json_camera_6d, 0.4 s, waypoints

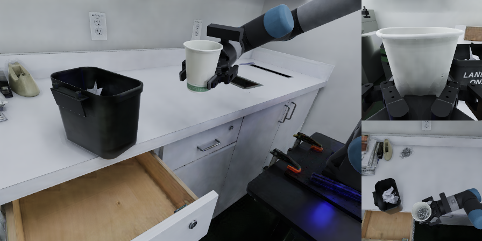R 38 -97 488, -55 58 -61, -84 -35 42, 66. Camera 329, 11 -87 -49
{"arm": {"position": [0.038, -0.097, 0.488], "rotation": [-0.036, -0.739, -0.672, -0.837, -0.345, 0.424], "gripper": 0.066}}

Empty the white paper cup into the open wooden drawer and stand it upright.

{"arm": {"position": [0.050, -0.098, 0.472], "rotation": [-0.048, -0.734, -0.677, -0.829, -0.349, 0.437], "gripper": 0.066}}
